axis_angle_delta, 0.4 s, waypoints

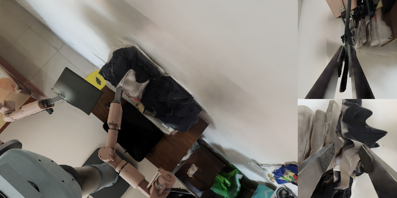R 497 105 231, 84 54 -9, 8 4 100, 49. L 286 323 181, 80 -54 28, 36 4 -93, 9. Camera 312 -228 1608, 17 14 -98, 63 -78 0

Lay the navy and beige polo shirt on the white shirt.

right position: -0.2 -0.2 2.4; rotation: 0.31 0.63 -0.71 0.3; gripper: 0.6
left position: 0.0 0.0 0.0; rotation: -0.01 0.89 0.45 0.1; gripper: 0.0
